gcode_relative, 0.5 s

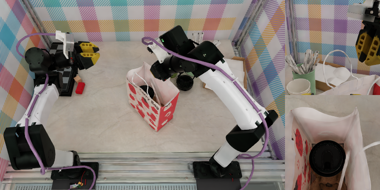R 292 -46 349, 46 41 -79, 68 -74 1, 15. L 322 169 410, 22 -97 6, -98 -22 2, 25. Camera -171 2 949, 51 1 -86, 0 -100 -1

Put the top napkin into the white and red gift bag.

T1 G91 G1 X-2.7 Y-3.0 Z2.7 A-0.5 B0.7 C0.1 S15.8
T2 G91 G1 X0.0 Y0.0 Z0.0 A0.0 B0.0 C0.0 S25.8
